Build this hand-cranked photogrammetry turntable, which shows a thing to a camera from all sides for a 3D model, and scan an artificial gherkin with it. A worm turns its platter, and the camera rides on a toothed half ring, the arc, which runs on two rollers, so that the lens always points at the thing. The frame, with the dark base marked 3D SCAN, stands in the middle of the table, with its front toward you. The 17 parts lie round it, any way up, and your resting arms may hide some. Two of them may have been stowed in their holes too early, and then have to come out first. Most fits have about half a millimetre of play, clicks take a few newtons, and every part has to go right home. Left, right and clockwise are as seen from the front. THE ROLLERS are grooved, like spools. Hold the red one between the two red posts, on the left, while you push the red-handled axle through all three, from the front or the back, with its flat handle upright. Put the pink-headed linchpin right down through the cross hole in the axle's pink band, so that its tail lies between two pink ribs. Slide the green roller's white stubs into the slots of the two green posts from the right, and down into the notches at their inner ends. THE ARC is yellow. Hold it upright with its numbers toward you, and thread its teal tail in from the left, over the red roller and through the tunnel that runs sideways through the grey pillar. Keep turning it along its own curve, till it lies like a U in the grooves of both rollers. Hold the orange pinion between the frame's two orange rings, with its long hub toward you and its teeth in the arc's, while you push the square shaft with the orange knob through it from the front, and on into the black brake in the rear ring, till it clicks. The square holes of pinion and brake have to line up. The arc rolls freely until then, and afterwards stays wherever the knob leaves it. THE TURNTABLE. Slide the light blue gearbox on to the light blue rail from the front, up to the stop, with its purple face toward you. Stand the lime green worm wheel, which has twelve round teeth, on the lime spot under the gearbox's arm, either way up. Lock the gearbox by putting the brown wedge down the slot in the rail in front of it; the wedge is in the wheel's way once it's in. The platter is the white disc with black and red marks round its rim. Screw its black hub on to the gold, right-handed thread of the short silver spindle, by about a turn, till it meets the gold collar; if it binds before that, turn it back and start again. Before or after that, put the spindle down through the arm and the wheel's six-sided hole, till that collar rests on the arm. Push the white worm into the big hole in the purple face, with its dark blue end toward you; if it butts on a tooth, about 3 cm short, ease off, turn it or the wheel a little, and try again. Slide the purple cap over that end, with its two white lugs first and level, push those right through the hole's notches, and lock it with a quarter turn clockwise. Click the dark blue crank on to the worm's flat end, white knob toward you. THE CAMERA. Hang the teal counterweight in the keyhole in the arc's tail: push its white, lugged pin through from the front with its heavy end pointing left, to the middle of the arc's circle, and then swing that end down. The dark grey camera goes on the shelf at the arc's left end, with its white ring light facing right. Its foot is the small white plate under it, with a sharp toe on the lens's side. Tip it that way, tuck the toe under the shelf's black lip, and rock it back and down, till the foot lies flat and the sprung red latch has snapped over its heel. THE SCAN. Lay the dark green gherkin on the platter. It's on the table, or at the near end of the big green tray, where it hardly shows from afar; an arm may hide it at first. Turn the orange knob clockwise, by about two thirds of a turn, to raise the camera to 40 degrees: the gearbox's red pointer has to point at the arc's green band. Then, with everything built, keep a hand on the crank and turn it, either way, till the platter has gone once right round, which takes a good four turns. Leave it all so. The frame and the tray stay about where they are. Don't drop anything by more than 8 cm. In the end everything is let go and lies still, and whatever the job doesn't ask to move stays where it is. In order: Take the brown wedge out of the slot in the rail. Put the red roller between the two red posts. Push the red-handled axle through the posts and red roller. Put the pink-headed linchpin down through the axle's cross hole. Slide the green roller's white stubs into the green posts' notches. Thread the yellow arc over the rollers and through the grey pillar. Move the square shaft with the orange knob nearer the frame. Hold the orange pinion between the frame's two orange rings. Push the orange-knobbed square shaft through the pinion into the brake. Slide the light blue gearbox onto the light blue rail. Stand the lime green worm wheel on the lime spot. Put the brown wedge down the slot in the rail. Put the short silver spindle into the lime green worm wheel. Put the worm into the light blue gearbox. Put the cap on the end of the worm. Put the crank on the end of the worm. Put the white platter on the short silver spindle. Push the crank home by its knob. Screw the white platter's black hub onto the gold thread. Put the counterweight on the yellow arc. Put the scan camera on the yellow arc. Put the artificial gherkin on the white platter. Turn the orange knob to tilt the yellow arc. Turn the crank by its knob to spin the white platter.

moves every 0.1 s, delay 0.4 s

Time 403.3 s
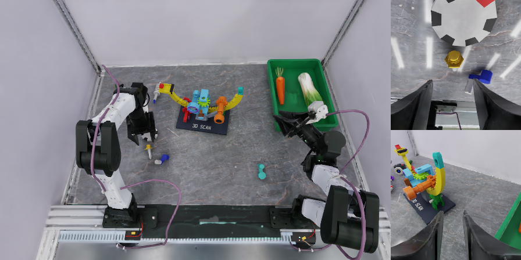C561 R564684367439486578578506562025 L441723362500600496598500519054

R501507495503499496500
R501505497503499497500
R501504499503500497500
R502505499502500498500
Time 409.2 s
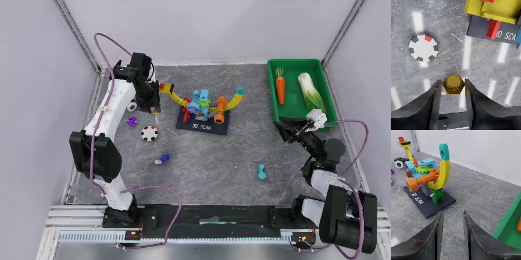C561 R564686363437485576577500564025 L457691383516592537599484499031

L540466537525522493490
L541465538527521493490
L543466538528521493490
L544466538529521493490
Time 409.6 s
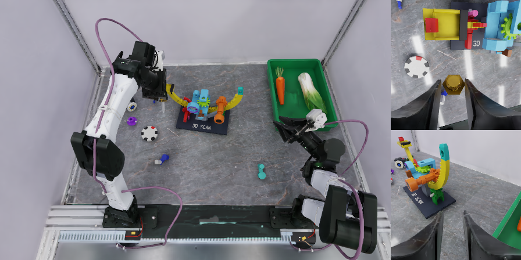C561 R564686363437485576577500564025 L465682390526585546596481480031

L546468535530521493490
L546470533531520493490
L547477528531519492490
L548482522531518492490
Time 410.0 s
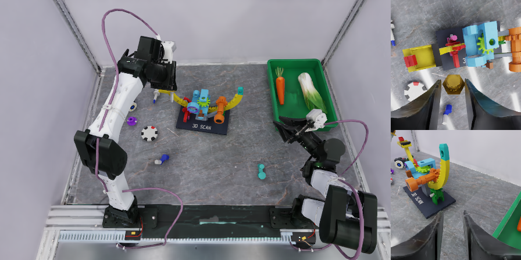C561 R564686363437485576577500564025 L475677397538574555591482461031

L547485513532518490490
L546480505535517488490
L534468503531513488490
L526461500530511487490
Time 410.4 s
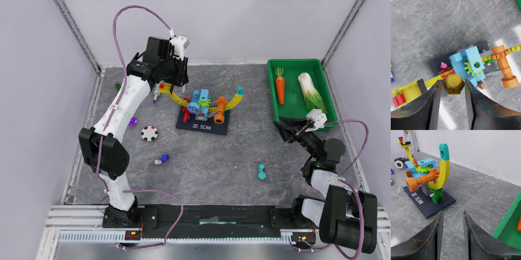C561 R564686363437485576577500564025 L486678403550562561583487445031

L520459499528509488490
L517468493525508489490
L517472492522508490490
L517472494520507491490
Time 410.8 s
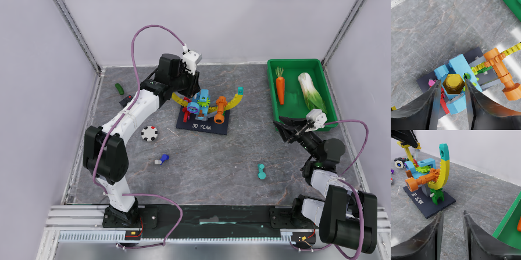C561 R564686363437485576577500564025 L496685402560550563576492435031

L514471496518506492490
L515470495516506492490
L515473496514506493490
L515476497513506494490
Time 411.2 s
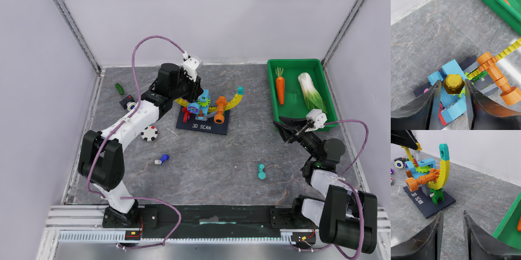C561 R564686363437485576577500564025 L497687399564540566574495432031

L515479497512506494490
L515482497511506495490
L515482496509506495490
L515482495508507496490
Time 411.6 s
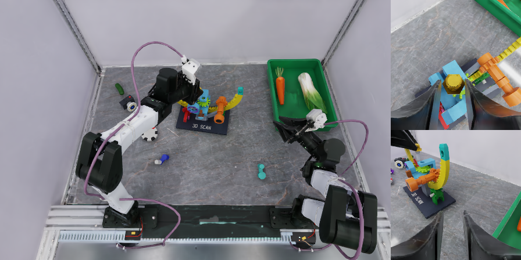C561 R564686363437485576577500564025 L497687399564535568573497432031

L515482495508507496490
L515482495508507496490
L515482495507507496490
L515482495507507496490
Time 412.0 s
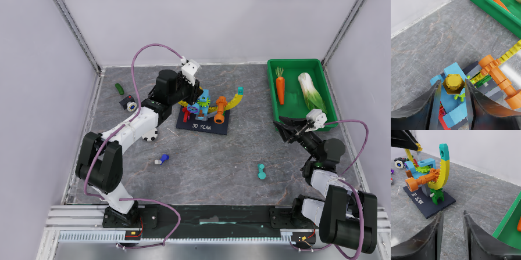C561 R564686363437485576577500564025 L497687399564533569574498432031

L515482495507506496490
L514482495506506495490
L513483495505505495490
L513483495505505495490
L513483495505505495490
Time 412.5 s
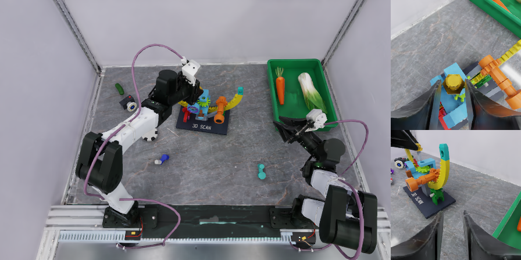C561 R564686363437485576577500564025 L497687399565532569573500432031

L508484496504505495490
L504485497504505495490
L501484497504505495490
L497483498504505495490
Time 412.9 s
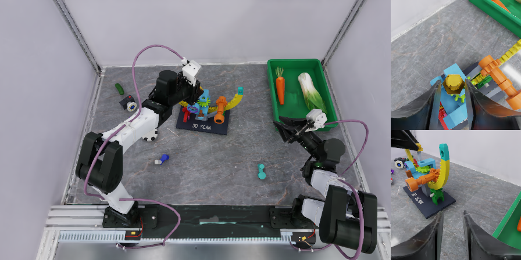C561 R564686363437485576577500564025 L498687399565531569573501431031

L494480499503505495490
L492478499503504496490
L493475499503503496490
L493474500503501497490
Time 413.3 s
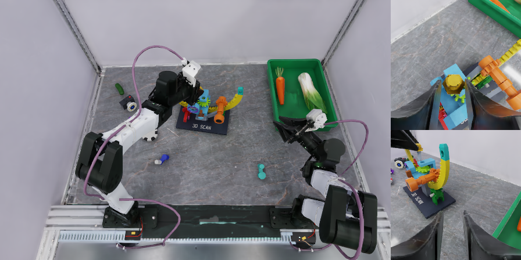C561 R564686363437485576577500564025 L498687399566530569572501431031

L494476502502500498490
L493478505
L492481506501497499490
L490484506501496500490
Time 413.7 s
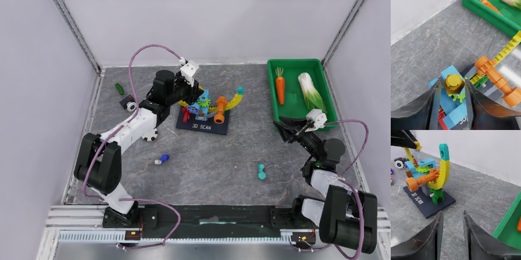C561 R564686363437485576577500564025 L498684397571527565568500426031

L489488506500496500490
L488488507501495500490
L489487507501495500490
L489486507501495500490
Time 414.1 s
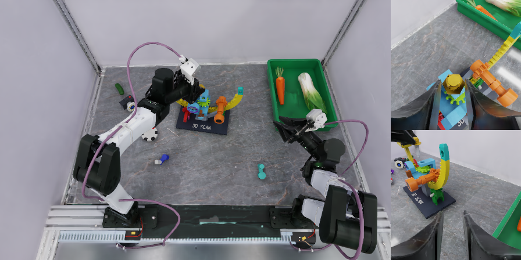C561 R564686363437485576577500564025 L499681397572526564566500425031

L490487506501496500490
L491491505501496500490
L492497505500496500490
L493503505499497501490
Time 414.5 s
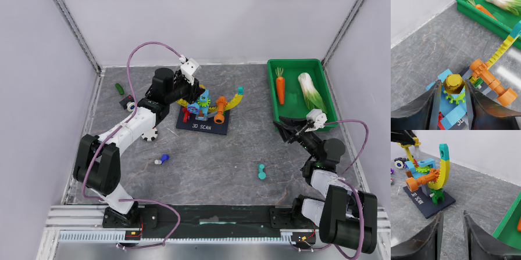C561 R564686363437485576577500564025 L499681397572526564566499425031

L496504504
L498503502
L500502501
L501502501
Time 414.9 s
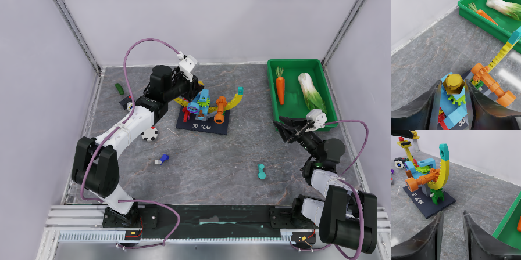C561 R564686363437485576577500564025 L498677398571525566568500427031

L501503501
L501502501
L501502501
L501502501
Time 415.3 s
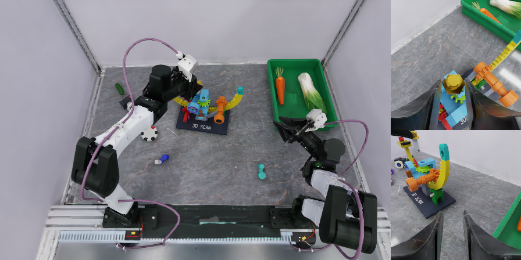C561 R564686363437485576577500564025 L497677398570526567569500427031

L501503501
L501503500
L501503500
L501503500
L501503500
L501503500
L500502500
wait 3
L504502499501500499490
L507504498
L510506498
L512509497501499498490
L509510497
L509511496
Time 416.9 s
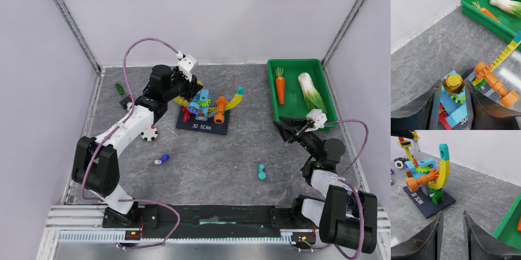C561 R564686363437485576577500564025 L497678399570525567569500427031

L508510497
L507508497
L507511496
L507512496
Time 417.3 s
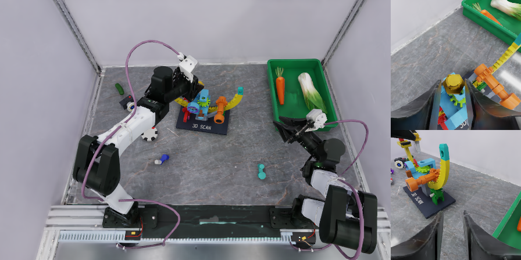C561 R564686363437485576577500564025 L498679399570524567569500428031

L507512496
L506510496
L506507496
L505505496
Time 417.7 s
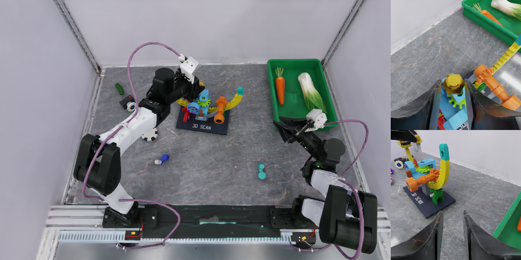C561 R564686363437485576577500564025 L499680399569523568570500429031

L505504496
L505505496
L505505496
L504505496
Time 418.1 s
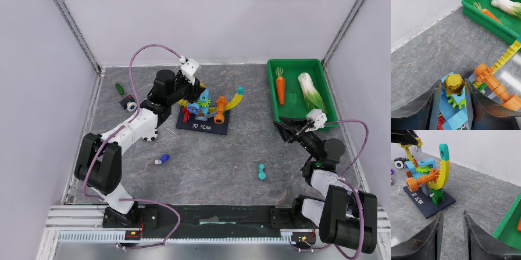C561 R564686363437485576577500564025 L499682399569523568570500429031

L502503498
hold
hold
hold
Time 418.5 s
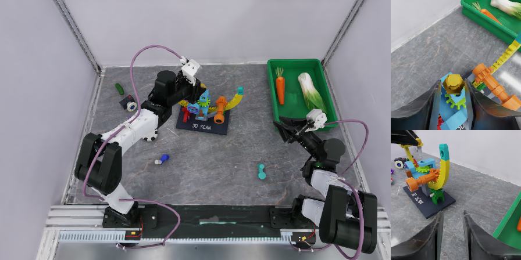C561 R564686363437485576577500564025 L501683398570524568570500428031

hold
hold
hold
L500501500
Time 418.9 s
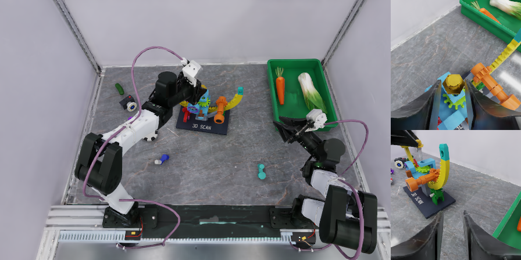C561 R564686363437485576577500564025 L501683398570523568570500428031

L500502499
L501503499
L501504499
L501503499
L502503499500500499490
L502502499
L502501499
hold
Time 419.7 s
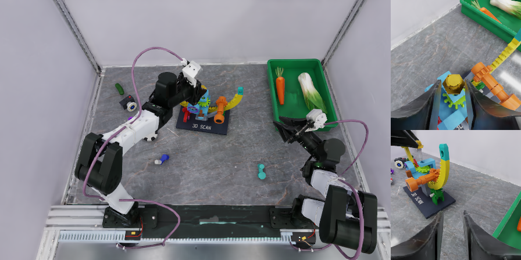C561 R564686363437485576577500564025 L501684398569524568570500428031

hold
L501501500
L500502500
L500503500
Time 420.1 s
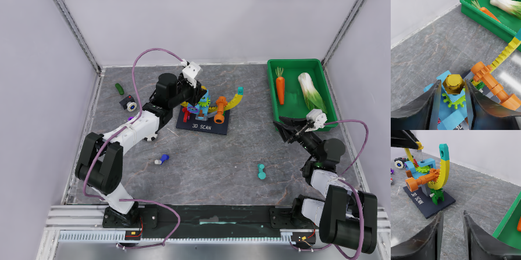C561 R564686363437485576577500564025 L501684398569523568570499429031

L500504500
L500504500
L500504500
L500502500
